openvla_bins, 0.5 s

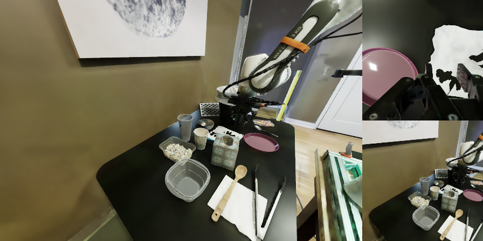R 336 16 672, 4 87 49, -80 -27 54, 35. Camera 499, -3 -89 -46

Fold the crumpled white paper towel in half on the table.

138 157 153 124 136 132 108
